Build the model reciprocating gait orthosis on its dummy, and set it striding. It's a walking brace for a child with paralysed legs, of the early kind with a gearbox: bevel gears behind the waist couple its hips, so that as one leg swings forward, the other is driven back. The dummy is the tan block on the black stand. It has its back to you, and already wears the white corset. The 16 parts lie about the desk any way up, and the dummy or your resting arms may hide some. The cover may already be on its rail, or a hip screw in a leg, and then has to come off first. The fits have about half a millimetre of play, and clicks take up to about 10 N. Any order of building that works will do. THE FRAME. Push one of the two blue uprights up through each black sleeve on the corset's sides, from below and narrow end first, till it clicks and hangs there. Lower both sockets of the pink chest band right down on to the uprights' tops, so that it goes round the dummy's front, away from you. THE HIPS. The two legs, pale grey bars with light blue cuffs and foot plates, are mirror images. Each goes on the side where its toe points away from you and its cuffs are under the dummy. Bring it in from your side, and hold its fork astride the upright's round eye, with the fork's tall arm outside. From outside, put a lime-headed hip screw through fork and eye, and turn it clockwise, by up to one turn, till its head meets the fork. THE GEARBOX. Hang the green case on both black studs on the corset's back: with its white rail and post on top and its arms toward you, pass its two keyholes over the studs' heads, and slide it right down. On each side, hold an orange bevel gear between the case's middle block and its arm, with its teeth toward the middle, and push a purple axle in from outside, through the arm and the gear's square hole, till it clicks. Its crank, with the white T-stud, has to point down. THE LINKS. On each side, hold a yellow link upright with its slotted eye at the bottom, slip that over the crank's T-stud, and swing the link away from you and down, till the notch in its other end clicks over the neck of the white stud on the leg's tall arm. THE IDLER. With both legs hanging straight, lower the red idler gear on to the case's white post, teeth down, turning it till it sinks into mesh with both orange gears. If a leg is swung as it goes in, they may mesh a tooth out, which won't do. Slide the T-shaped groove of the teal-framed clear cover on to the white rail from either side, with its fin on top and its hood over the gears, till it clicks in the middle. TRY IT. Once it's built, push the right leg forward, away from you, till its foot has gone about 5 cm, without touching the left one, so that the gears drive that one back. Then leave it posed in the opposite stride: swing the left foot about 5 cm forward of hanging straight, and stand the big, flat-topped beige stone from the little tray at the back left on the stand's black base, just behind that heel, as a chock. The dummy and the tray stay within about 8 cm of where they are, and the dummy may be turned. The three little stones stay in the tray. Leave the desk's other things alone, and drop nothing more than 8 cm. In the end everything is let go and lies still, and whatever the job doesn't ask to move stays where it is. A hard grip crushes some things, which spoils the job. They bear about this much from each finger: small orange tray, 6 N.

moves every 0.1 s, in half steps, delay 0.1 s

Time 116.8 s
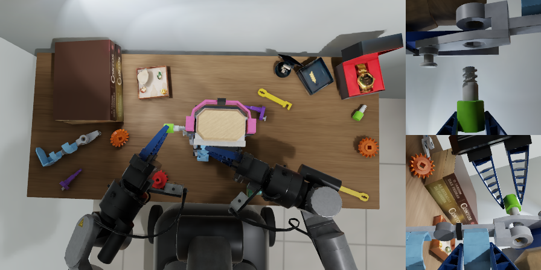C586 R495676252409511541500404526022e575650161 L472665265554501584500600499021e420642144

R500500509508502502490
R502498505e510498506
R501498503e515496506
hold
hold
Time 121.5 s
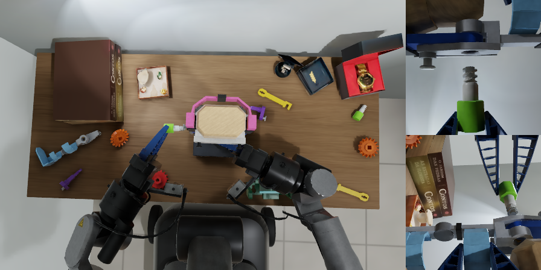C586 R496676260410500544500400501022e575651170 L472665265554501584500600499021e420642144

R499498506
R500500504
hold
hold
hold
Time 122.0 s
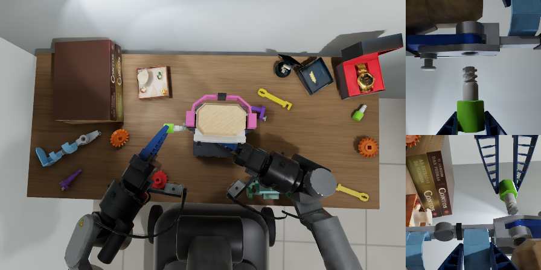C586 R495676261411500545501400501022e575651170 L472665265554501584500600499021e420642145

hold
L507500504502504501490
L514500508501510503490
L510500506499508502490
L510500503
L512500502500504500490
L508500502
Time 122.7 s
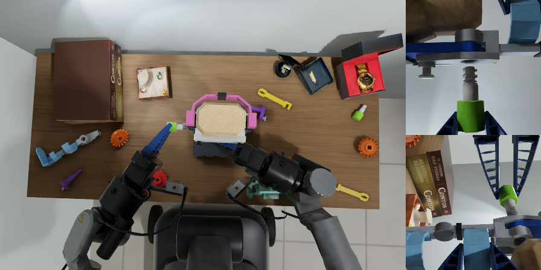C586 R495676261411500545501400501022e574651170 L475664266558501582499600500021e417642147

L507500499
L510500499
L507500499
L509500500
L512500500
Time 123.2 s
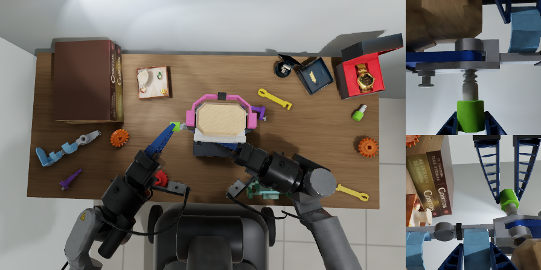C586 R495676261411500545501400501022e574651170 L477665266558501581499600499021e417643148

L509500500
hold
hold
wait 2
L505500498
L510500499
